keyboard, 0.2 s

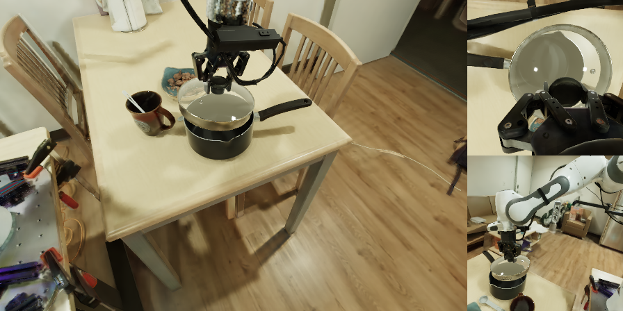R -40 396 542, -15 99 -7, -89 -16 -43, 54. Camera 584, 0 78 63, 100 0 0

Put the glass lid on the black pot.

> d1 w1 x40
